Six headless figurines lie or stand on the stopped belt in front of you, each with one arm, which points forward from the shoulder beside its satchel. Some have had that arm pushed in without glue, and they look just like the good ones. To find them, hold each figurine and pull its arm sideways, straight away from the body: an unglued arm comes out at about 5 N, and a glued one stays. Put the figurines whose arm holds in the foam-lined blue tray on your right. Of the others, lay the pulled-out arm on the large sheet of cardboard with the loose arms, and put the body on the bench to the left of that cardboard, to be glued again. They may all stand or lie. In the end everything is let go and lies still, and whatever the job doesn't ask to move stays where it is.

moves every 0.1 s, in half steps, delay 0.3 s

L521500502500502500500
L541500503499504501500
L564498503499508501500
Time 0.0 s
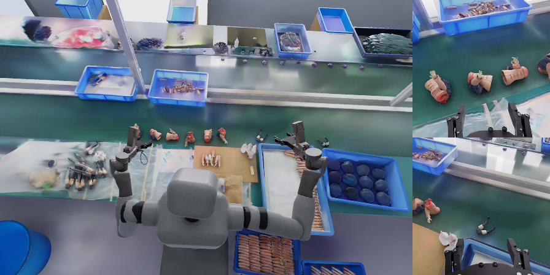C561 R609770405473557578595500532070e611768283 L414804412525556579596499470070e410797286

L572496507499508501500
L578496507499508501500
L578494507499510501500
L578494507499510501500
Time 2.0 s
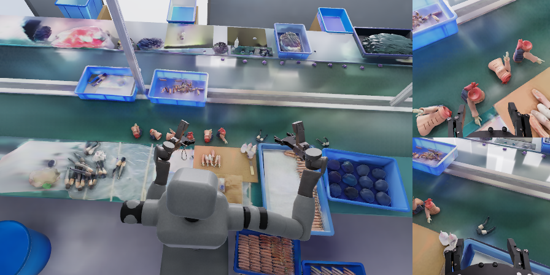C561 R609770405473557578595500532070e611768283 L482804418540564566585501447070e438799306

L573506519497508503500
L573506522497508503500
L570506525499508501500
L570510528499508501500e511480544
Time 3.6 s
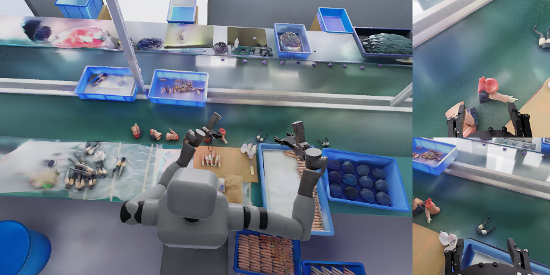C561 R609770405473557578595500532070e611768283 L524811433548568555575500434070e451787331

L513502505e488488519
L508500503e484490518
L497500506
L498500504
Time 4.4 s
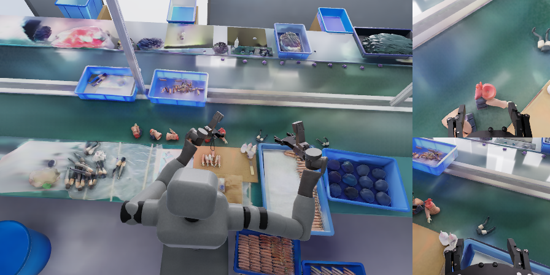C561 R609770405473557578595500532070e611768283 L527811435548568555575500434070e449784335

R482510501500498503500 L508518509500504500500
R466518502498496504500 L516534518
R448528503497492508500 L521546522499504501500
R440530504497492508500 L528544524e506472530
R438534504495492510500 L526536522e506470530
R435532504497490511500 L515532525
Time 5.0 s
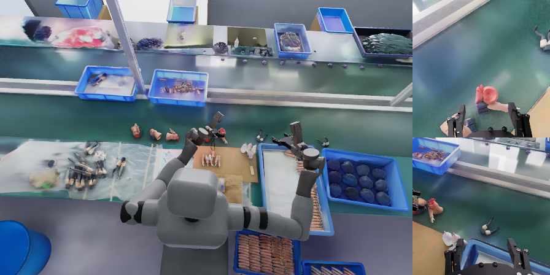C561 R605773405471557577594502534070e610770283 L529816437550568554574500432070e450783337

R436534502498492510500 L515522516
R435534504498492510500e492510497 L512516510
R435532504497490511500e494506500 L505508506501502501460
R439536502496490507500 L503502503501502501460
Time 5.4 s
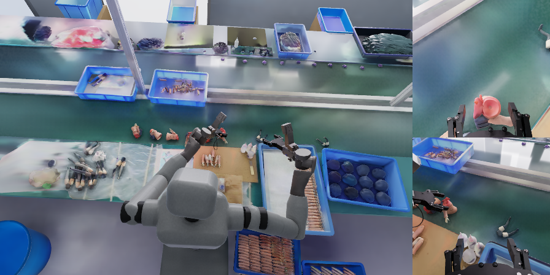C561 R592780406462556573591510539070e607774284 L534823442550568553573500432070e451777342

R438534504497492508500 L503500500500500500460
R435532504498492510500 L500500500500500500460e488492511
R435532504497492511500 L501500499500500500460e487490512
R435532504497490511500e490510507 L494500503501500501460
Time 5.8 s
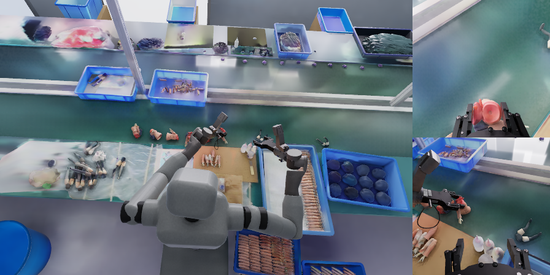C561 R581786406455556570588516544070e605776285 L535824443550568553572501431045e452775344

R438532504498490510469e491508508 L500490497
R442534502497492508469 L502480490
R438534504495492510480 L499468487
R438534504495492510495 L499462484501502499490e467498509
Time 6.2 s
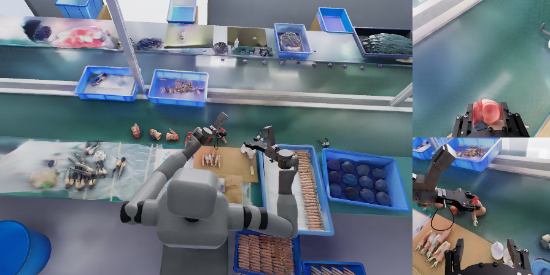C561 R568793407447553566584523549065e601780286 L535824443550568554573501431045e450774345

R438532504497492508500 L492464477506508495490e445504508
R438532504498492510500 L484468474510514493490
R438534504498492510500 L478478465510516490490
R438536504495492510500 L479484460512516489490
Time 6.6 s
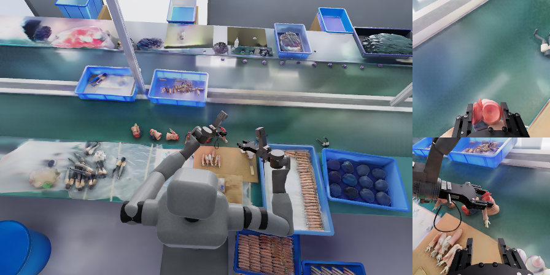C561 R556799407440551561579530553040e598783288 L534817441552567554572500431045e446776345

R438534506495492510500 L477488458512518489490
R443530507497494508500 L479494460509518489490
R463520504498496504500 L485500473504510493490
R470516506500496503500 L491502476503508494490
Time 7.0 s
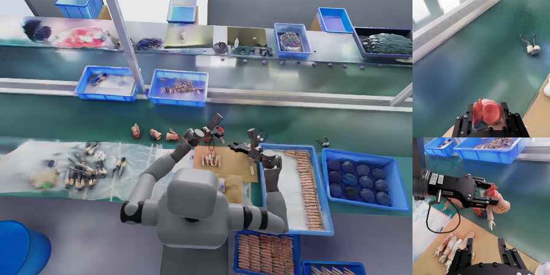C561 R543806408433548557574536557040e593786291 L530811435562558554564503423045e433779343

R470516509500496503500 L495500474504510493490
R469518507 L492502477503508494490
R474514508498498504500 L494504479502506496490
R481510509 L498502480500506497490
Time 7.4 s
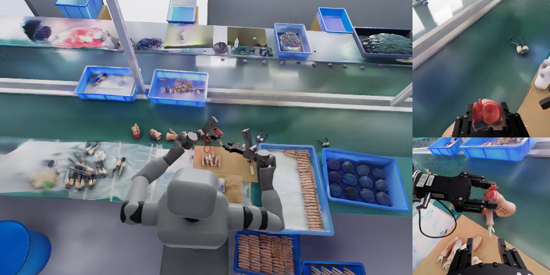C561 R536810409430547554571539558040e590789294 L527808431569551552558504419045e424781340

R486508508 L498506483500506497490
R488506508 L499504484
R488506508 L499506484499504496490
R488506508 L501504483499504496490
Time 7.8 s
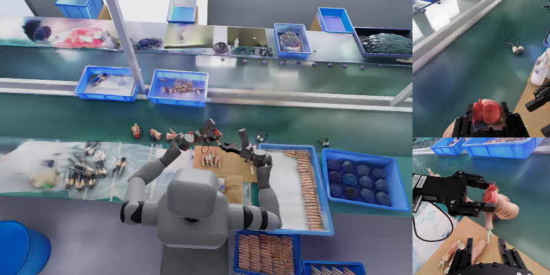C561 R531813411428546553569541559040e587790296 L525807429572548551555506417045e419781338

R488506508 L499506484497504497490
R493506507 L502506484
R497502503 L503506489
L505506490
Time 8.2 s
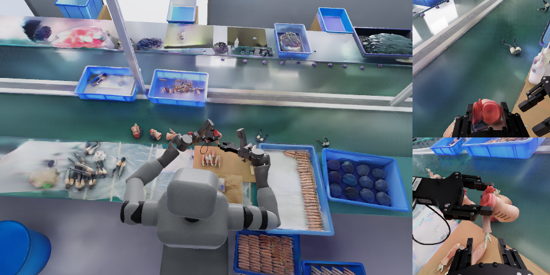C561 R529814412428545553569541559040e586790297 L524807428574546550553506415045e417781337

L505506490
L505506490
L505506490
L503504494
hold
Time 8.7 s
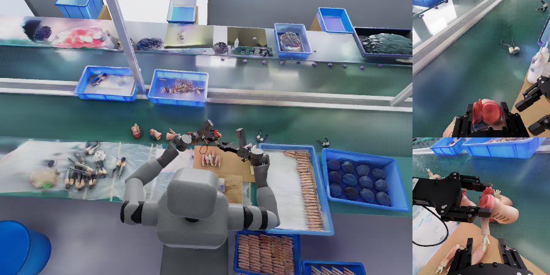C561 R528815412428545553569541559040e586791298 L524807427574546549552506415045e417781337

hold
hold
hold
R487508509
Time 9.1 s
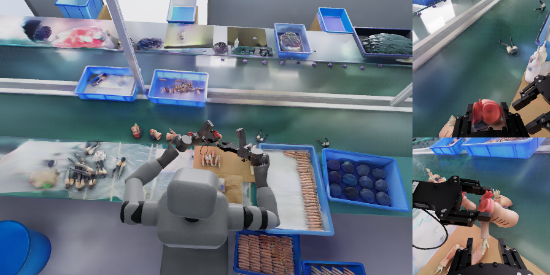C561 R528815412428546553569541559040e586791298 L524808426575546548552505415045e416781337

R474514519
R470514520500498503500
R474512519
R481512515
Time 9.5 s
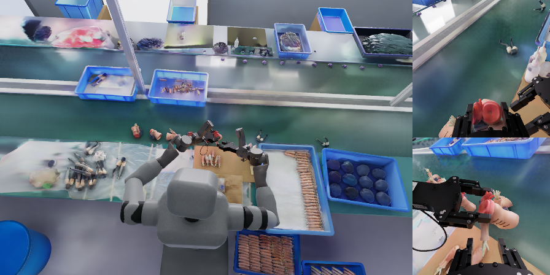C561 R527816414428546553570541559040e585791299 L524808426575546548552505415045e416781337

R483508511
R491504508500500500460
R497502503500498500460
R501502501499500501474
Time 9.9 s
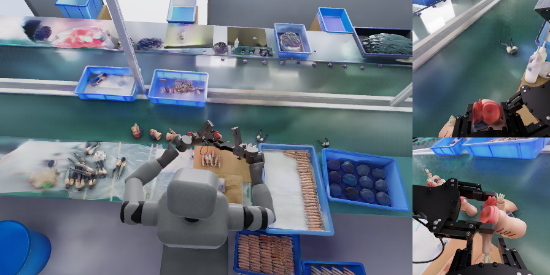C561 R522818417427545552569542560040e581792302 L524808426575546548552505415045e416781337

R499500499499500501485
R499500499499500501485
R499500499499500501485
R493500496
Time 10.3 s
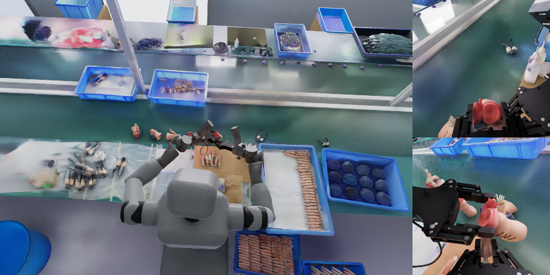C561 R521818418427545552569541560015e581792303 L524808426575546548552505415045e416781337

R489500494
R483498491
R482498490
R483498491
R486500491
R488500493
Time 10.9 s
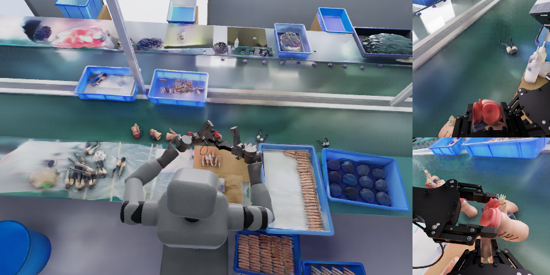C561 R520818417428545553569542559015e580792303 L524808426575546548552505415045e416781337

R490502493
R494502497
hold
hold
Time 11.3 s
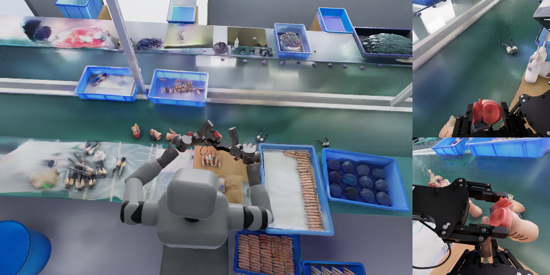C561 R517818416427544552568542560015e579793302 L524808426575546548552505415045e416781337

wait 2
R494508479
R486514459
R489512444499504496490
R496506440497508491490
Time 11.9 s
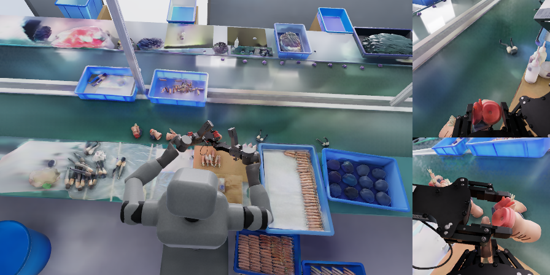C561 R516818414427545552568542560015e579793299 L524808426575546548552505415045e416781337

R514490454496514484490 L485496492500498500490
R532480470494520479490 L471494483497494503490
R540476484494522476490 L454494474496492504490
R540484487494522476490 L447490467493490504490
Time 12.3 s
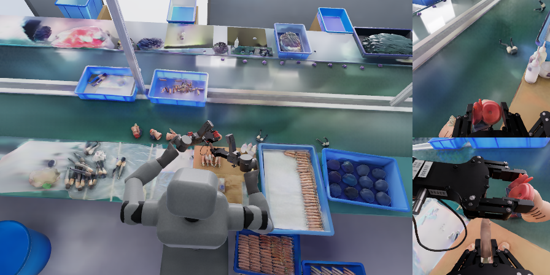C561 R516820404434551555575539554015e578795291 L523807426574546549552505415045e415781336

R541492489494524476490 L439492464493488504490
R540498487492524477490 L440490463493490504490
R540504487492522477490e473508492 L438494463491490505490
R540506487494522479490e521494502 L437494465494488505490
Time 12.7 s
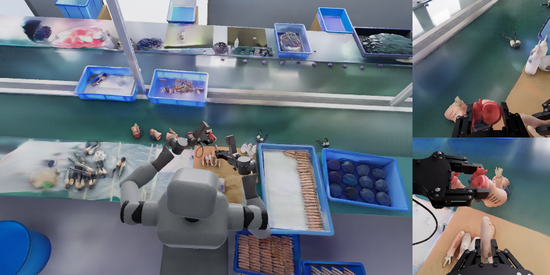C561 R524818401452564560587527540015e574796286 L514806421570550551558503419045e409782332

R539514486492522477490 L439498464494488505490
R544522486492520471490 L440504460491490505490
R533534488495516477490 L439508461493490504490
R523546492496512484490 L439510464493488504490
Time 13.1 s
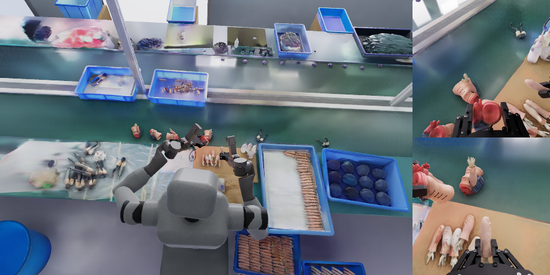C561 R533820398475574563596514522015e572797285 L502804415563555554564502423045e402783325

R510552493496506493490e527490499 L439516464491488505490
R502548496e544484506 L440516463491490505490
R507536499 L439522464491490505490
R504528499 L439524464494490505490
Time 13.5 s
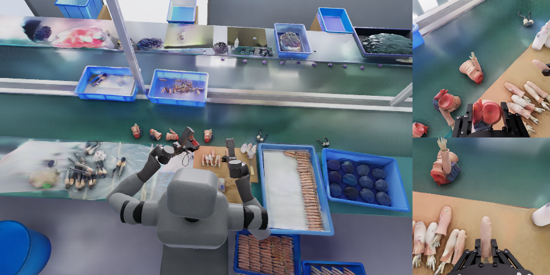C561 R539827396492578562599501511015e575796285 L489806408557560556570500429045e396784316

R503514500500500500519 L446534466494490505490
R503508500499500499519e524490511 L452540469493490504490e463478463
R501502501500502500515e526488514 L471546478494494503490e468478481
R504498502 L485550490
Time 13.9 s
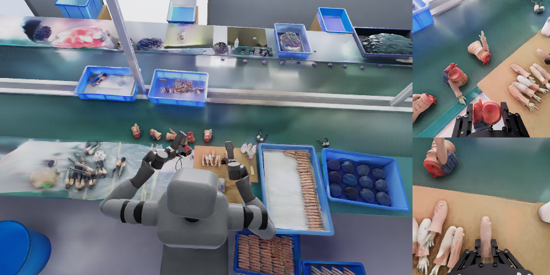C561 R540833396493578562599500511016e581794286 L477810401550565557575500434045e390783307

R504484496 L496544493
R502468490 L497534494
R502452487e517490506 L500518494499500501525
R500442486e521490511 L500510494499500501525
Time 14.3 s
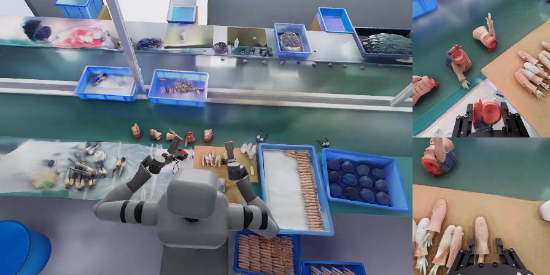C561 R540834396493579561599500511032e584792287 L472818398547567558578499437045e386780303

R504436493 L500504497500500500522
R502434496 L502504496500502500506
R500436497 L499488493
R499436499e503498524 L493472493
